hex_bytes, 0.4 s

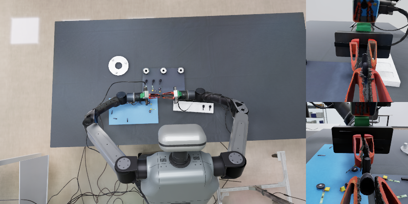R 74 1389 225, -100 0 -4, -4 -2 100, 13. L 34 1379 223, 100 0 5, 5 -1 -100, 5. Camera 1482, 0 99 13, 100 0 0

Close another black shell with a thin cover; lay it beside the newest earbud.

803801804800800800FFF80B801817800800800FFF
